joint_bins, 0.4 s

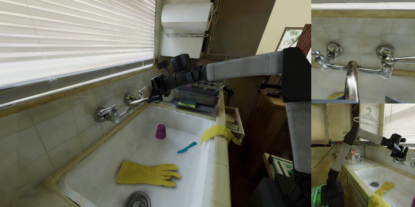R joints -17 116 98 -11 -21 -10, 564 -112 359, 89 12 -44, 12 -99 -2, 74. Camera 324 385 600, 37 -82 -43, -90 -43 5

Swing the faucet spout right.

122 142 151 114 114 120 254
